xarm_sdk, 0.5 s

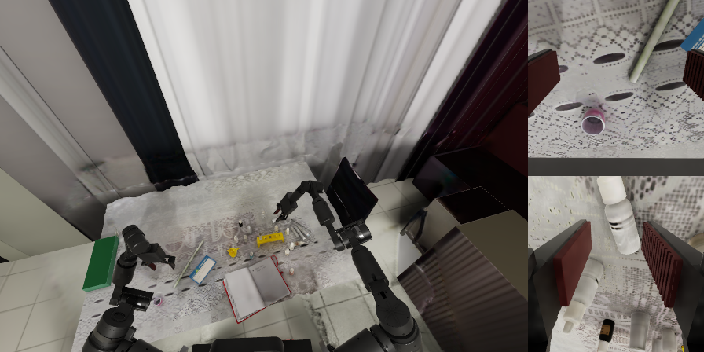R 696 -124 44, 11 37 -92, -96 -19 -20, 39. L 377 462 121, 0 -2 -100, 2 -100 2, 86. Camera -74 -48 1244, 68 0 -73, -4 -100 -3
right.set_servo_cartesian([696.4, -124.0, 43.9, -167.9, 19.5, -74.6])
right.set_gripper_position(386)
left.set_servo_cartesian([376.6, 461.6, 121.3, 179.1, 0.2, 1.1])
left.set_gripper_position(850)

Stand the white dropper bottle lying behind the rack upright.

right.set_servo_cartesian([696.1, -123.3, 38.9, -167.8, 19.4, -74.1])
right.set_gripper_position(396)
left.set_servo_cartesian([376.4, 461.5, 121.1, 179.0, 0.3, 1.1])
